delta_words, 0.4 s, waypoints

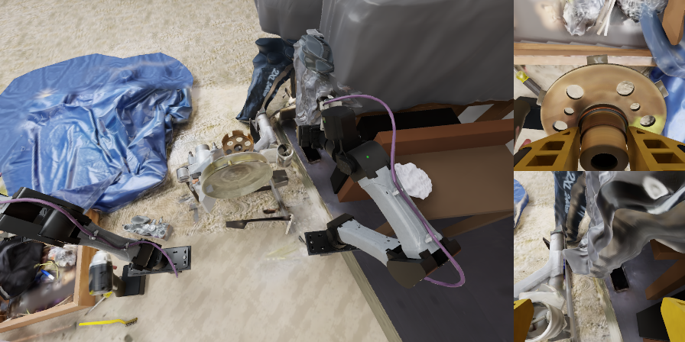R 174 600 466, -8 55 83, 99 -1 11, 93. L -710 828 224, -7 100 2, -27 -4 96, 31. Camera 1107, -2 88 47, 100 2 0

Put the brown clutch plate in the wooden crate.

R right 0 L left 49 down 95 near 138 tipnear 1 cw 2 tipright 3 close 31
